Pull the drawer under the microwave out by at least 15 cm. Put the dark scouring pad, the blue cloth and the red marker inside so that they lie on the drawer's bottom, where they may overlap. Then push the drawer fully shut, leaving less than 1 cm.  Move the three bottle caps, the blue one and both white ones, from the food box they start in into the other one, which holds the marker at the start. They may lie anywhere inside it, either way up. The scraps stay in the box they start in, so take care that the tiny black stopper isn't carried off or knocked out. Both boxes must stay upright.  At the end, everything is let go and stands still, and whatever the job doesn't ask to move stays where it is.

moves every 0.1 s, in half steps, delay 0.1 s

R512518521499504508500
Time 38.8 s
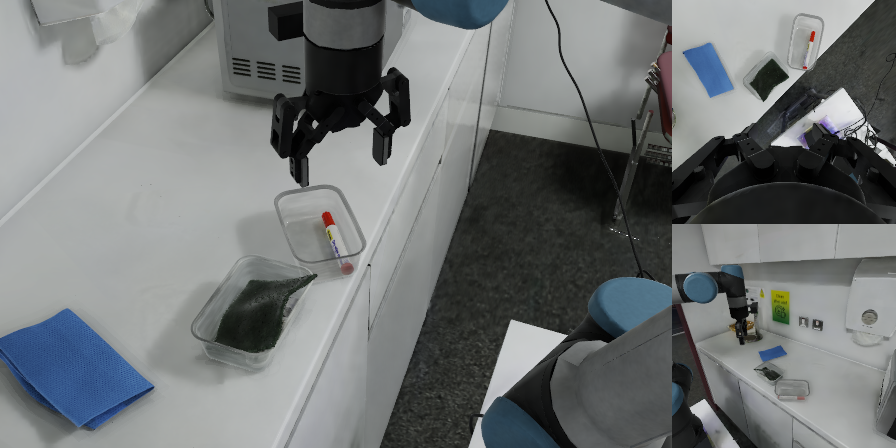C540 R499619415499600500590501543085

R523534544499508515500
R542562579499516525500
R553576595497520531500
R561588609497522537500
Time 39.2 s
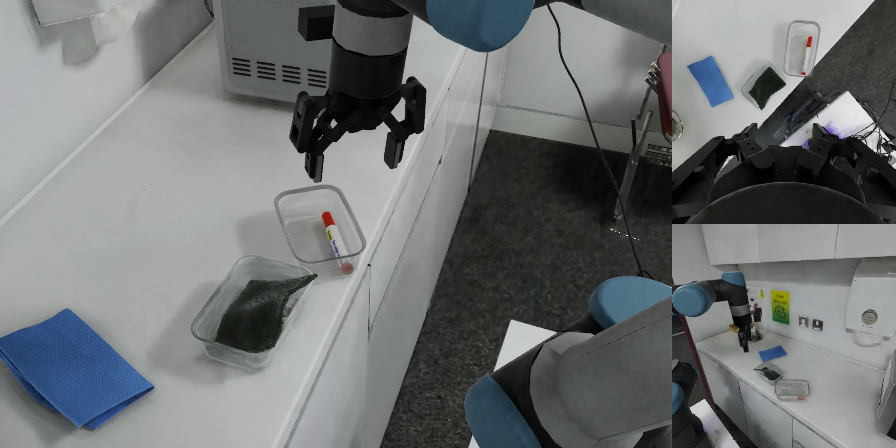C540 R505628427485599501593514535085

R561588609497520537500
R561590609498520535500
R561590609496522535500
R559590608495522537500
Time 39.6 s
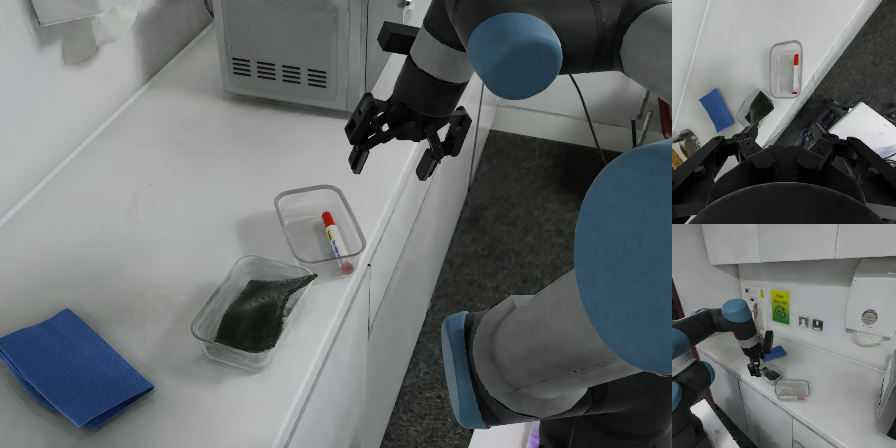C540 R516643448463593503591536523085

R559590608495522537500
R559592608497522537500
R559592608497522537500
R560590606497522539500
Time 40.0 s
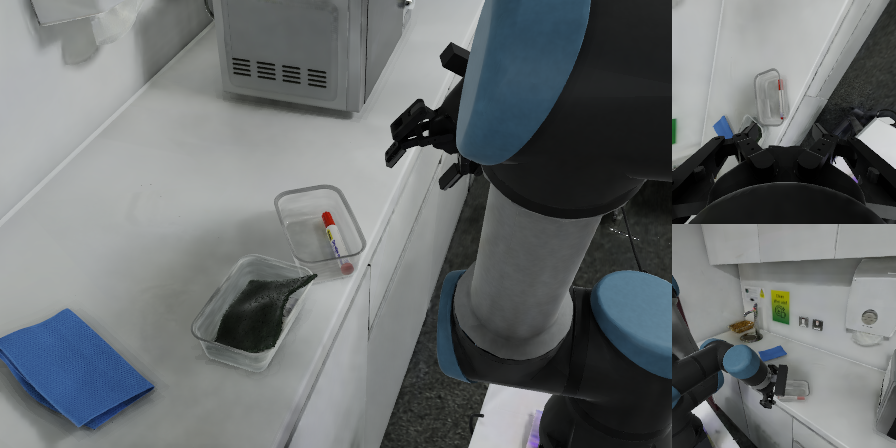C540 R527659469443581509582557510085

R560590606495520538500
R560590606495522537500
R559588608495522537500
R559586610497522537500
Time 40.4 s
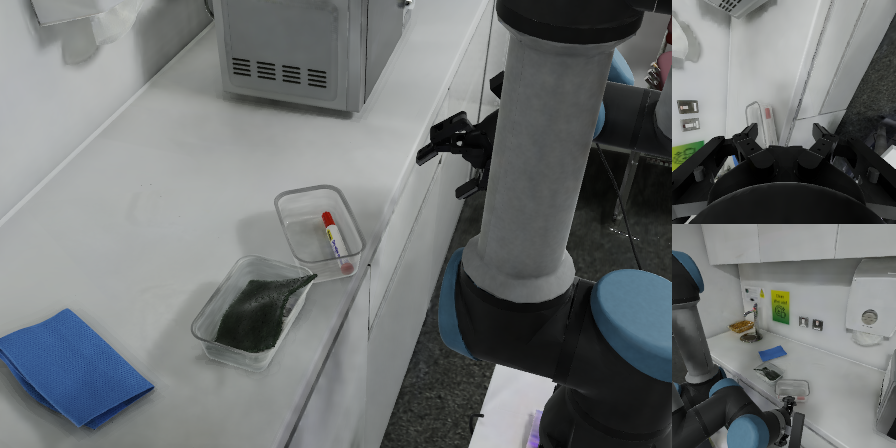C540 R539675489427566517567575498085

R559588610497522537500
R548594610497522539500
R536600608497524539500
R509610601501516539500
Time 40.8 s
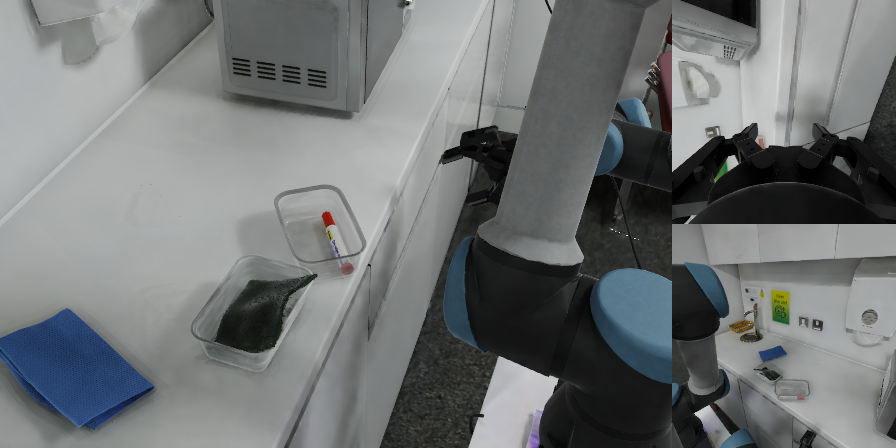C540 R548692510416547527545588489085

R490616594505510534500
R469610576507502528500
R459600562505500523500
R461572539503500516500
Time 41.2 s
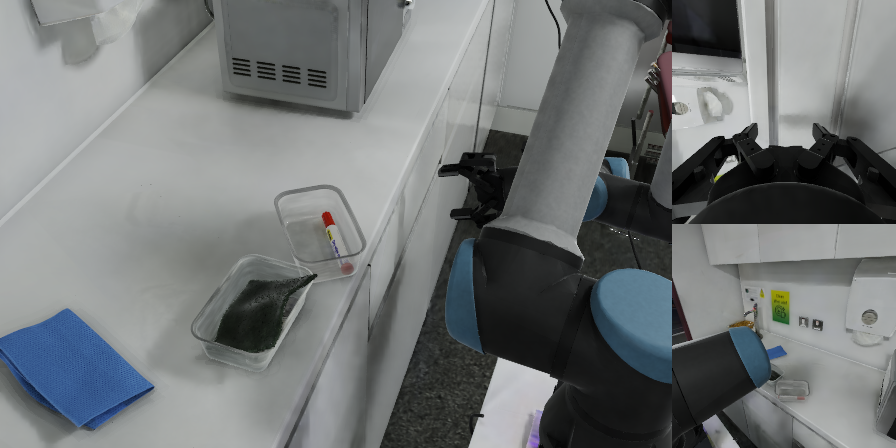C540 R544712526410529532528596491085

R469554527502500511500
R483526511
R490512503
R497502497
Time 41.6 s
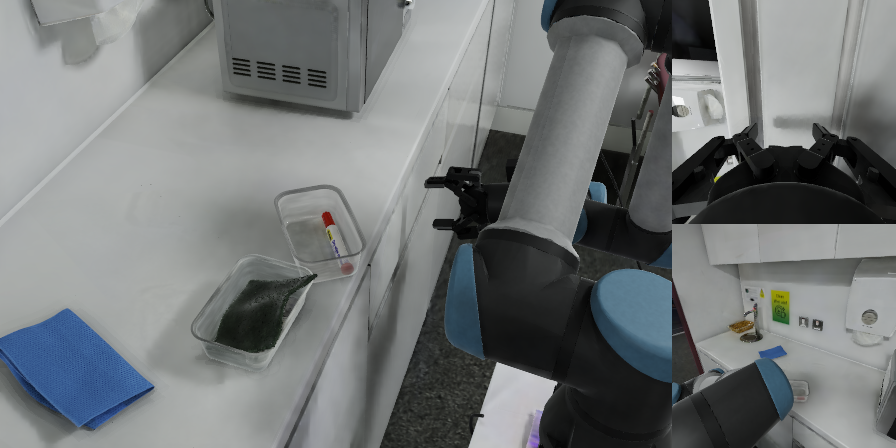C540 R540718529409524532523597492085

R497502497
R497502497
R497502497
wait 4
R479502505
R460504511
R452506515
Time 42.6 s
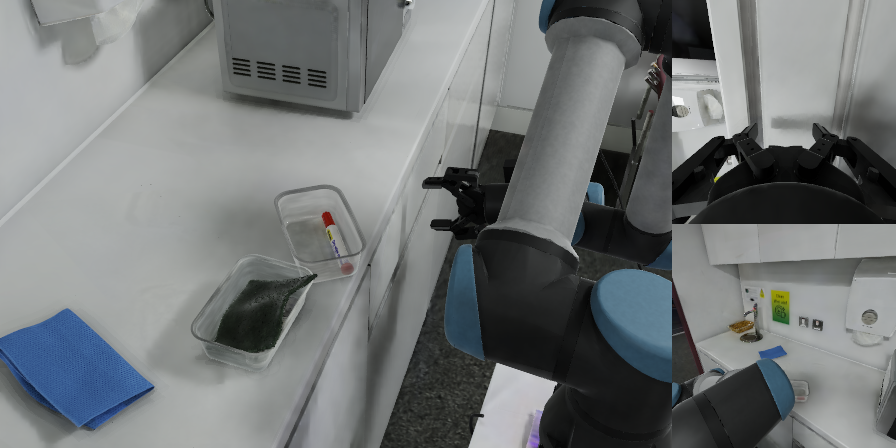C540 R537719530408524532523597492085

R460504516
R473504511
R480504508
R492506506
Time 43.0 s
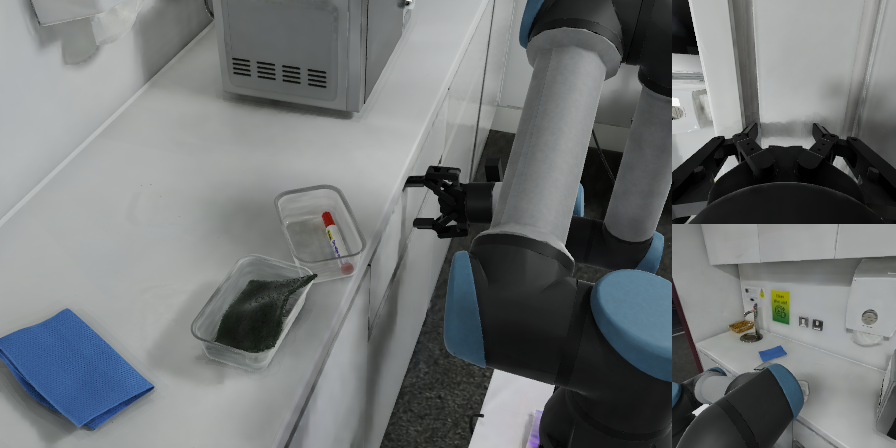C540 R531720532408524532523597492085

R499504504
R501504503
R501504503
R501506503
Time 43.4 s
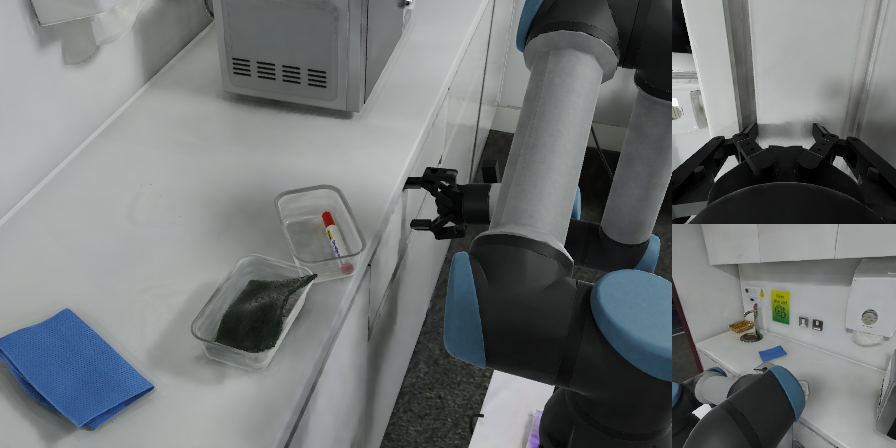C540 R530721532408524532523597492085

R501506503
R501504503
R502504501
R502504501
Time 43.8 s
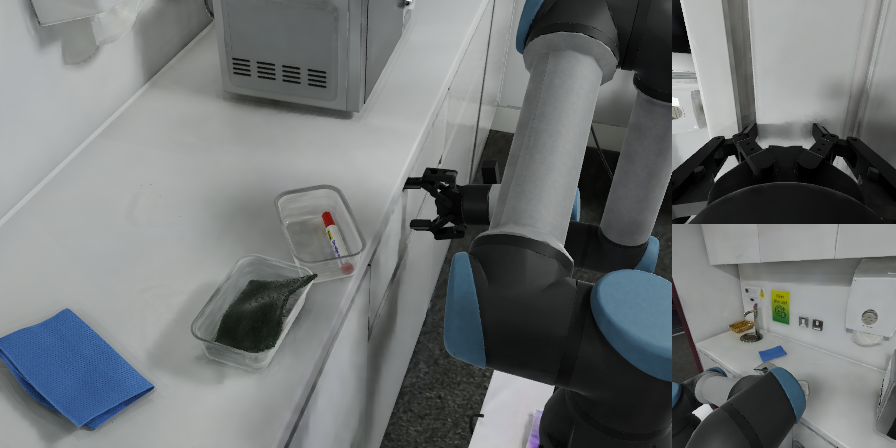C540 R530721532408524532522597492085

R502504501
R502504501
R502504501
R502504501
R502504501
R506506500
R509508499
R518508496
R528508493
R541508487
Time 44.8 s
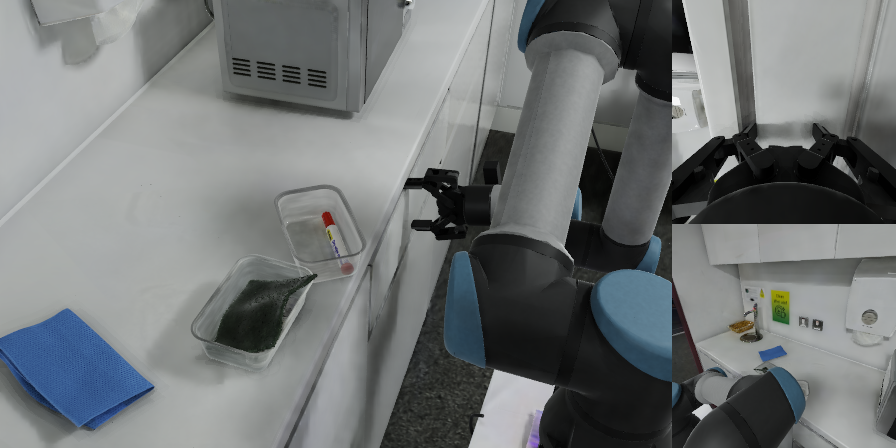C540 R532721532408523532522597493085

R546508484
R546504484498500495500
R541502487496500492500
R529492491495500485500
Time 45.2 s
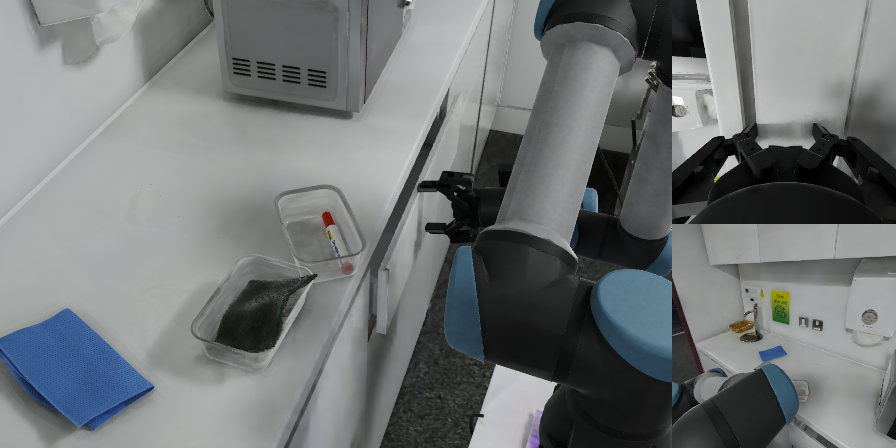C540 R539721529408525532523597492085

R519484494494500481500
R509482499489500466500
R506488502484500454500
R501492503480502444500
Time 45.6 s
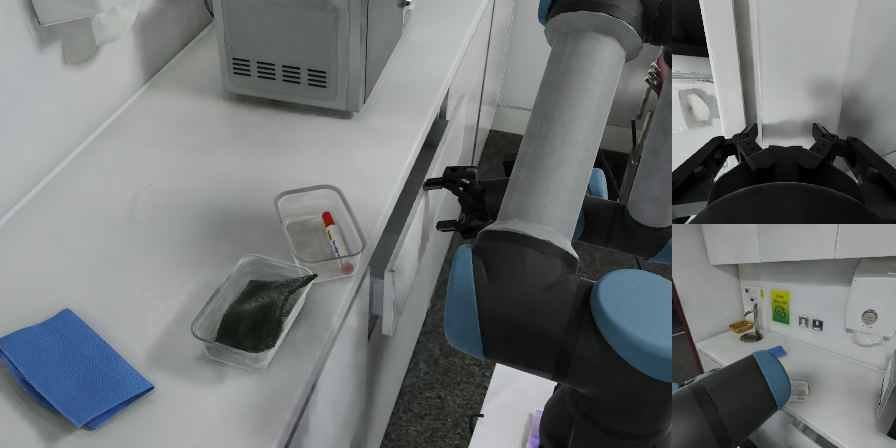C540 R541719528415544529541590486085

R501492503480500442500
R502498501484500450500
R504502501487500459500
R510508501490500469500
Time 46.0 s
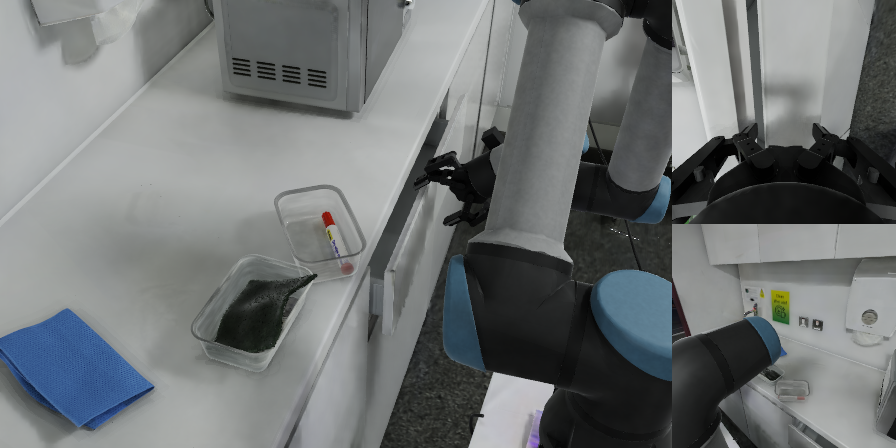C540 R541719528434571523567570476085

R515508501491500471500
R527502495494500476500
R537496492495500479500
R561490483495500479500
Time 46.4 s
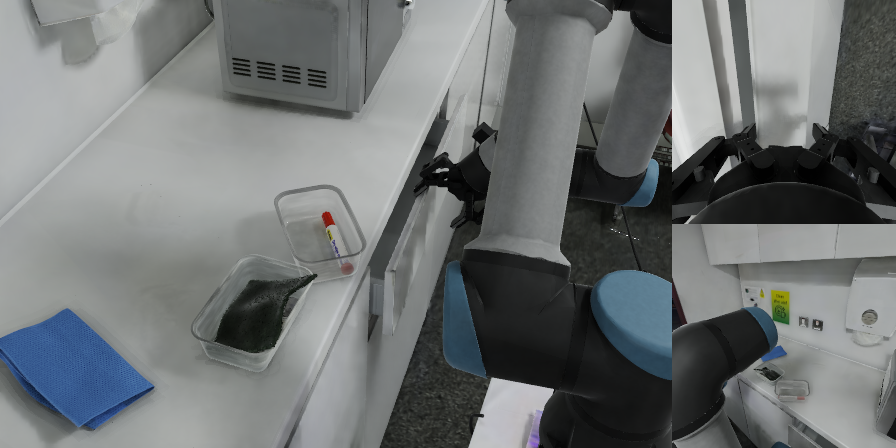C540 R545721527446582518577557473085

R580488478492500474500
R595486470491502471500
R595486470490500469500
R597486471490500469500
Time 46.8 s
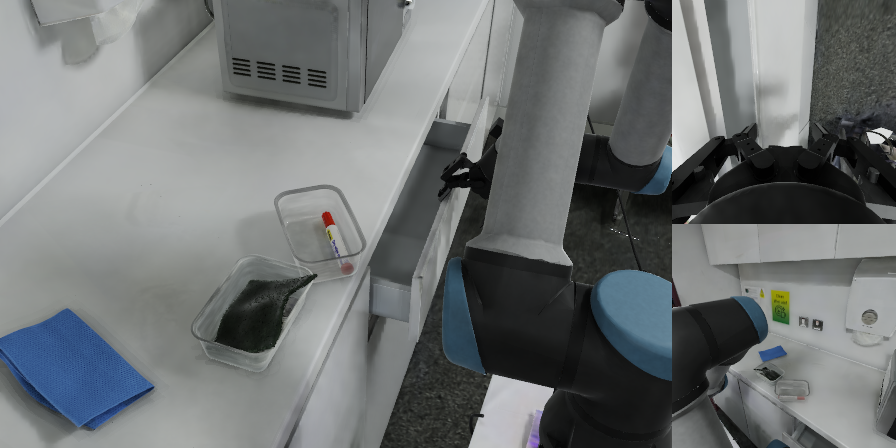C540 R559719522460591514586542470085

R597486471490500469500
R588488472492502474500
R579488475494500476500
R562490480494500481500
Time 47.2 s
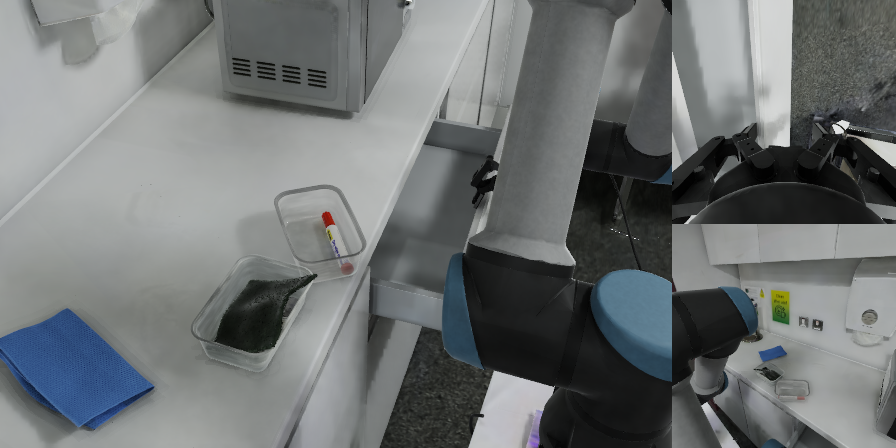C540 R575717517476597508591525468085

R555490483493500483500
R531492490497502490500
R517494495
R504496499
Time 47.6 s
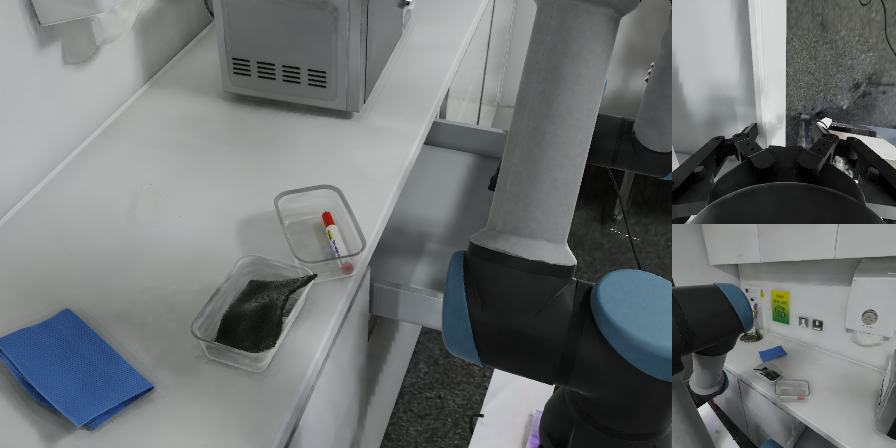C540 R581717514483598505593518467085

R506496502
R506496502
R504496501
hold
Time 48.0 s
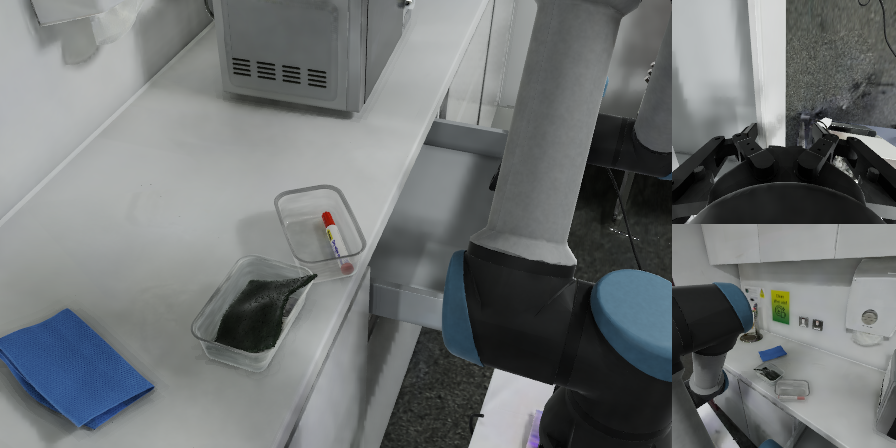C540 R581716514484598506593517467085

hold
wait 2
R493472502499500497500
R488442504498500495500
R472398501498492489500
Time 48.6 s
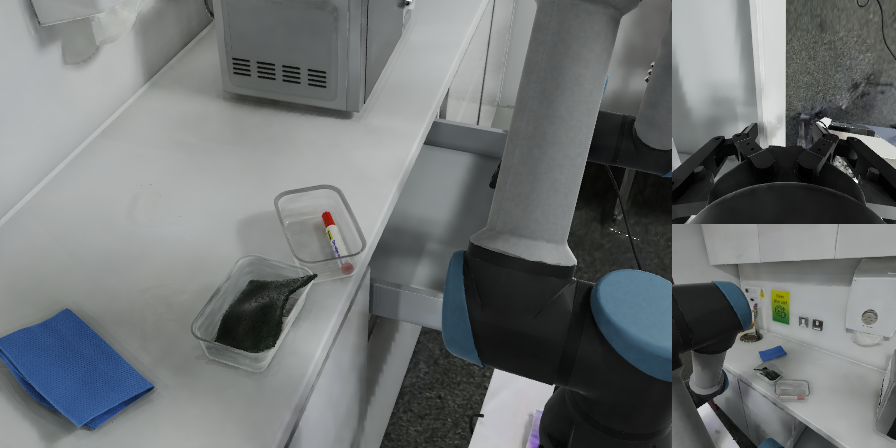C540 R580712514485599505593516467085

R462376495498486487500
R451358489499482485500
R448356486501482485500
R435362479502480484500
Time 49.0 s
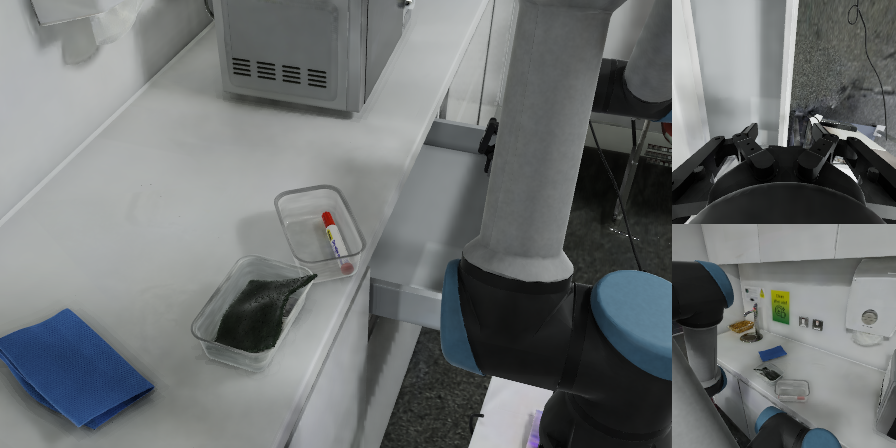C540 R573688512493600503597507476085

R425370473502478484500
R403392461500478483500
R390410452500478483500
R373446440500478483500
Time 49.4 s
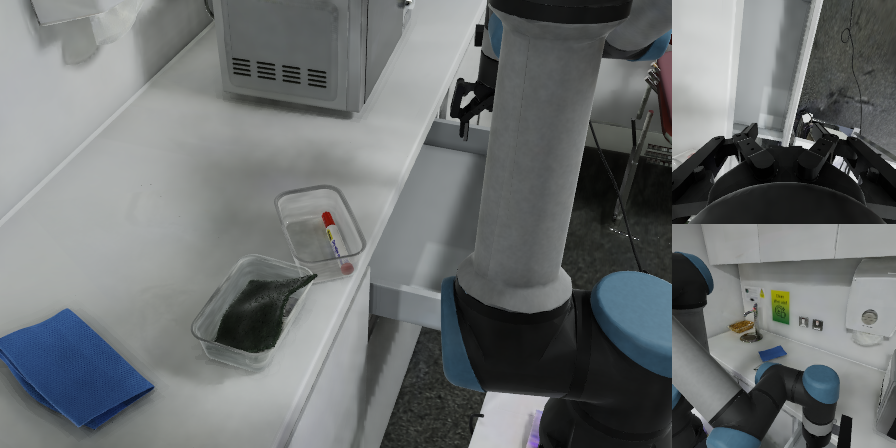C540 R557667505504600502599496490085

R368468436499478485500
R363486432499480485500
R362492430499480485500
R362494430501482485500
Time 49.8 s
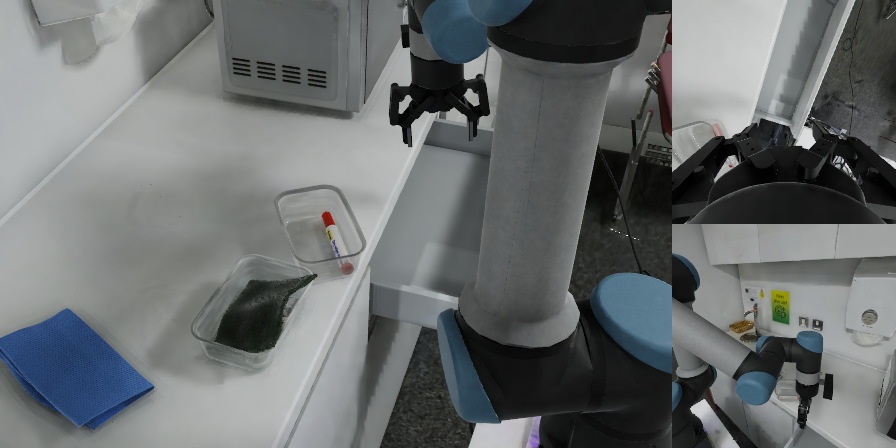C540 R532663493514599503599486503085

R361494431501480485500
R361494431501482485500
R361496431499480485500
R374498436498482487500
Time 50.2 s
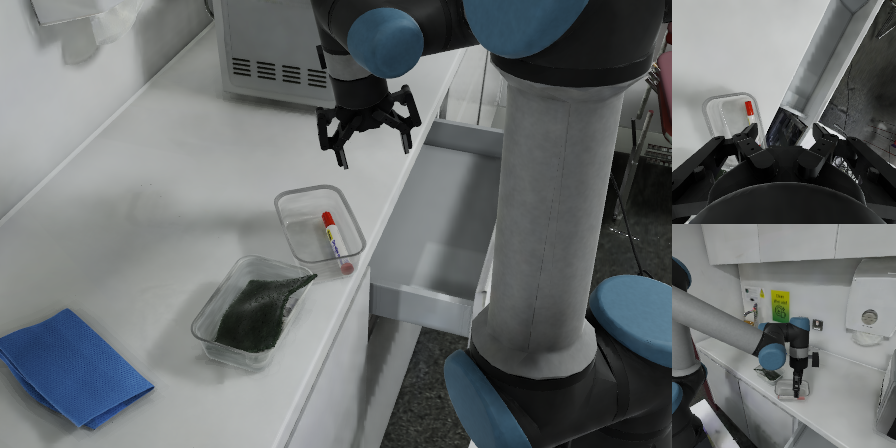C540 R507662480523597505596477515085

R387498443498484489500
R417500458499490491500
R439500470500492494500
R469502485
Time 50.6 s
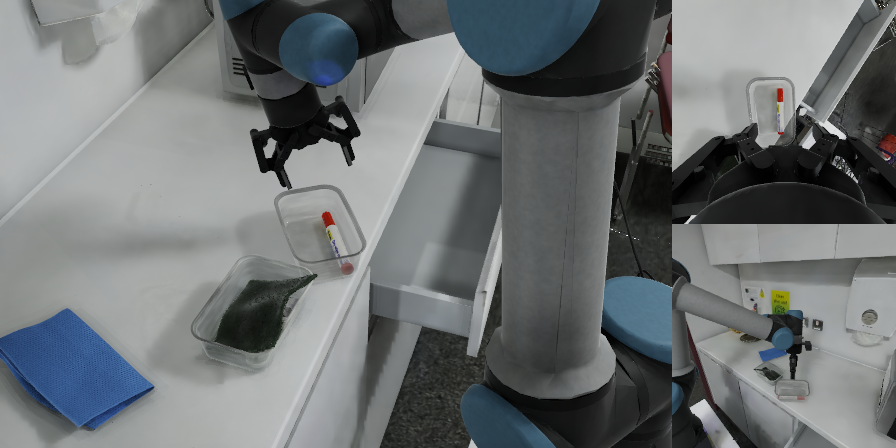C540 R491661471528596507593471523085

R485502495
R496502501
hold
hold
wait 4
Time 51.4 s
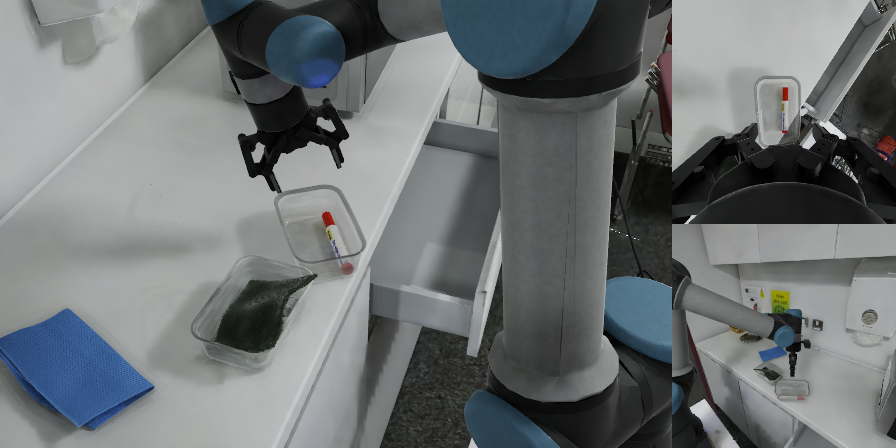C540 R489661471528596507593471524085

hold
R507522498500500500460
R515542499500500500460
R522560497500500500460
R524562498500500500461
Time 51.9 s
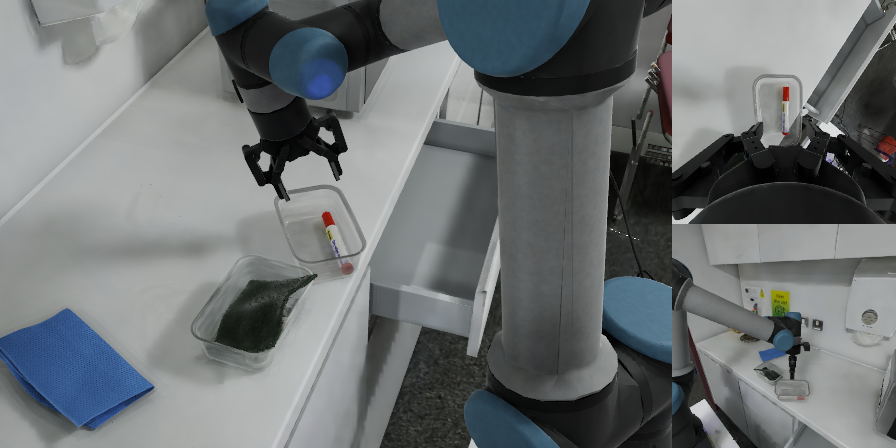C540 R491667471528596507593471524055

R524566498498500499475
R523566500498500499488
R523566500
R523564502
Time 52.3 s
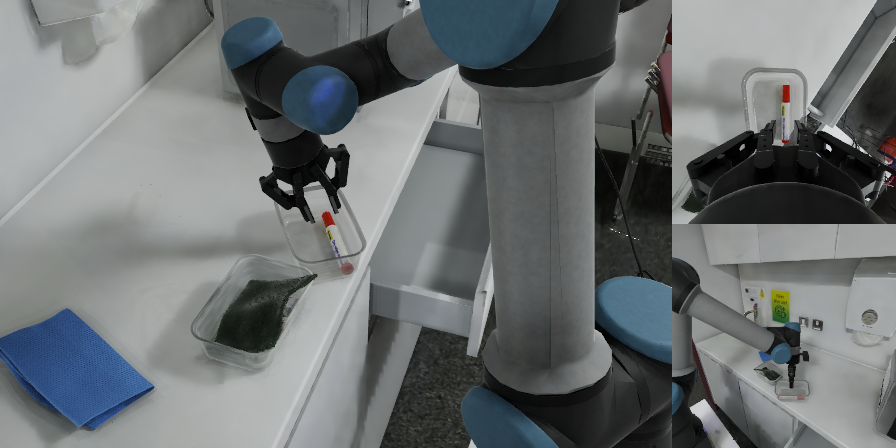C540 R494679471528596507593471524030

R523560502
R520556503
R517542500
R513530500
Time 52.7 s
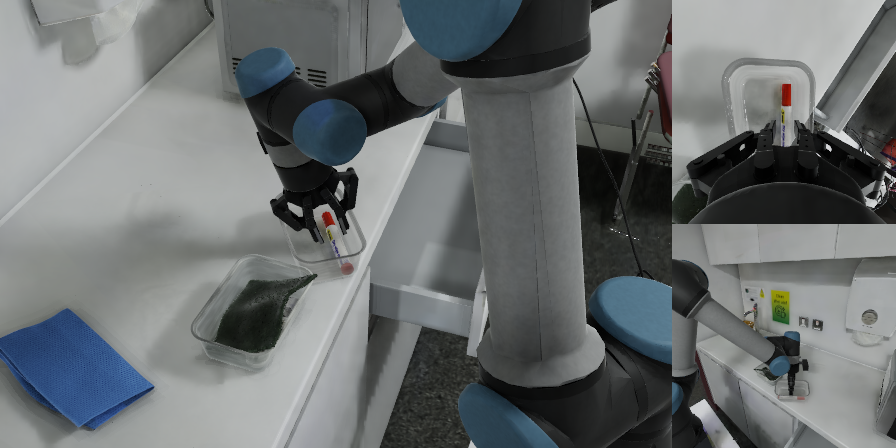C540 R497688472528596507593471524030

R509516499
R507508498
R505504498
R505502498
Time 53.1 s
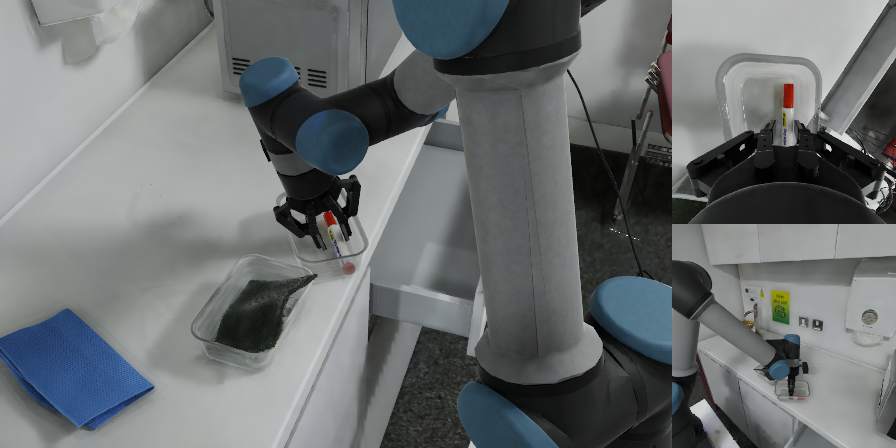C540 R497690472528596507593471524030

R505502498
R505502498
hold
hold
R502498501500500500470
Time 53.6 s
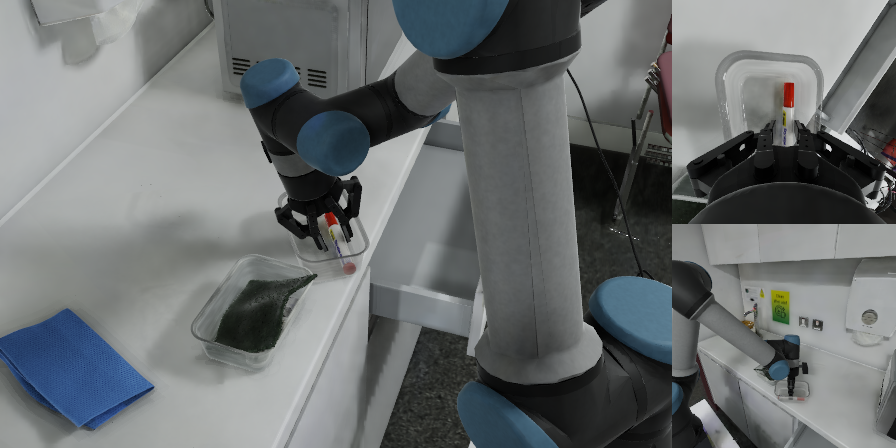C540 R498690471528596507593471524030

R500498500500500500470
R500498500500500500472
R500500500500500500484
R500500500500500500484
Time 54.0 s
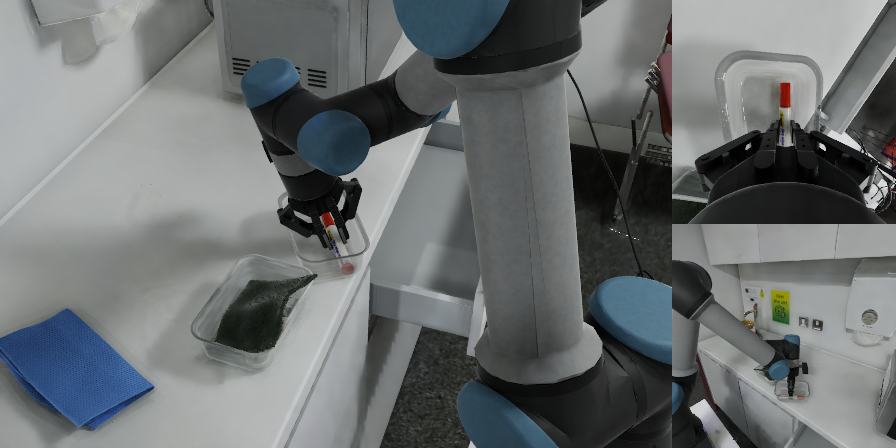C540 R498690471528596507593471524016

R500500500500500500484
R491468497
R480436495
R473386497
R472360501
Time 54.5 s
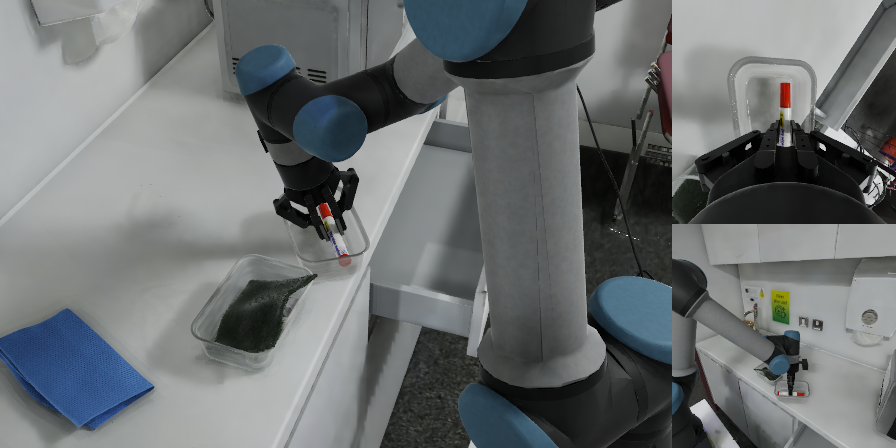C540 R496680471529596506593471524016

R528390533503516510490
R582440561502532518490
R629490584503542522490
R632504583501540522490
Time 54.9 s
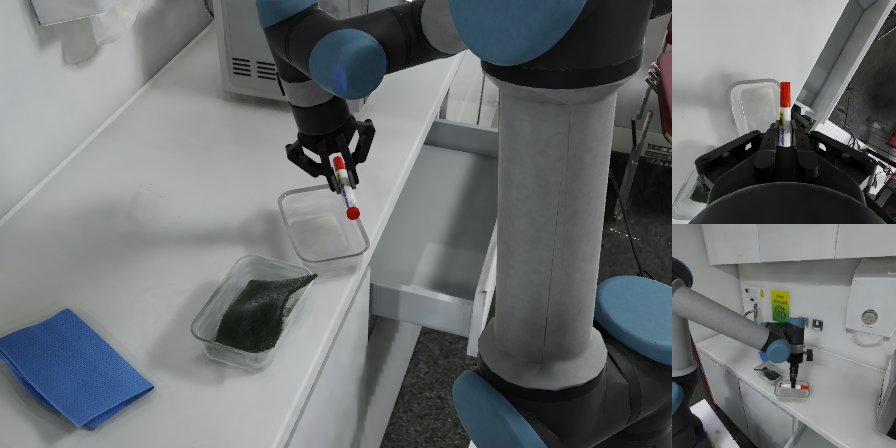C540 R507666479521598503597478509016

R636516582502538520490
R636516582502536520490
R636520582502538520490
R636524582502538520490
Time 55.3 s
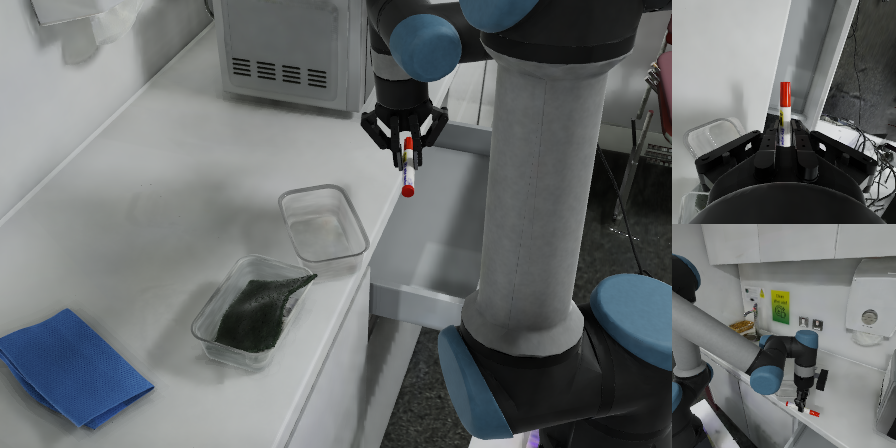C540 R533669495509600501598491485016

R617564571500534517490
R597598560501526515490
R556638535499514508490
R526652516499506504490
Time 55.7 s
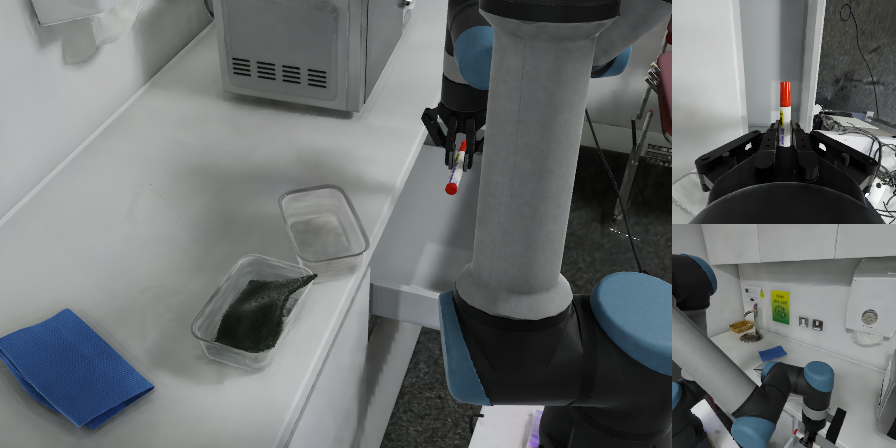C540 R551684506500600500594500467016

R501666503
R497666501
R483660505
R470652506
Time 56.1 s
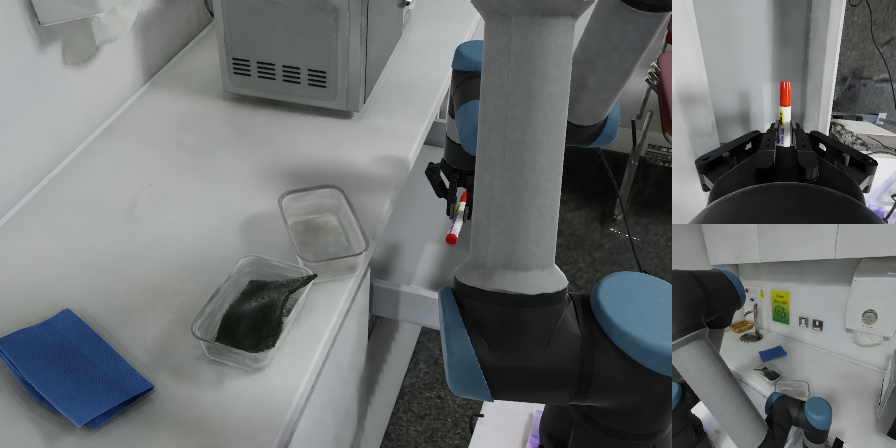C540 R551714507500600500594500467016

R470622506
R479598505
R490566505
R492556504
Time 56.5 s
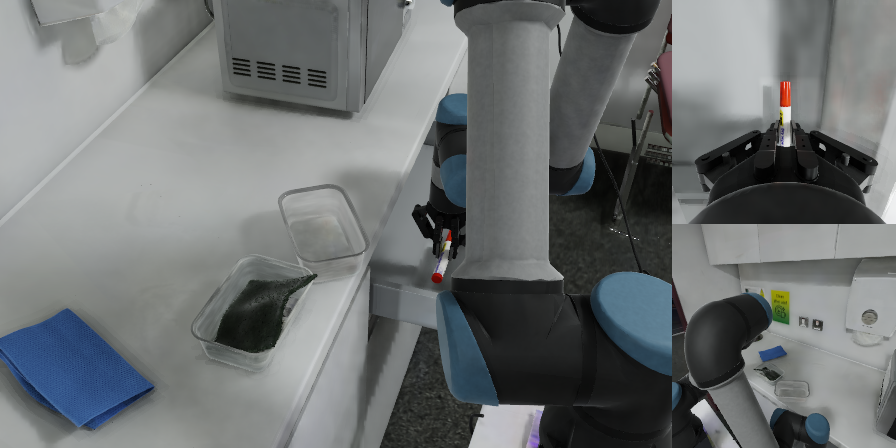C540 R547733508500600499594500467016

R497530503
R497514503
hold
hold
